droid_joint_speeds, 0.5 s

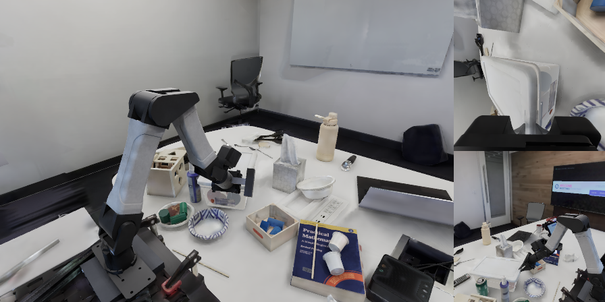R joints 1 119 49 24 -20 70, 425 108 141, 64 36 -68, -60 -33 -73, 17. Camera -105 -469 663, 63 63 -44, 69 -72 -4

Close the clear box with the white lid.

[0.00, -0.01, 0.01, -0.02, 0.03, -0.04, 0.83]
